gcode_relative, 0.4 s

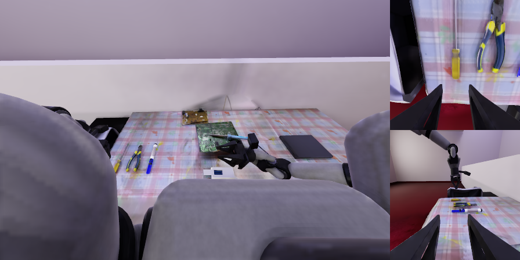R 297 -36 176, -1 99 17, 100 1 0, 39. L 309 467 115, 10 1 -100, 4 -100 0, 37. Base. Camera 60 60 547, 69 1 -72, 1 -100 0

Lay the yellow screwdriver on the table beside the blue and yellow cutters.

T1 G91 G1 X0.0 Y0.0 Z0.0 A0.0 B0.0 C0.0 S40.3
T2 G91 G1 X-1.1 Y0.6 Z18.1 A0.1 B-0.3 C0.1 S38.4
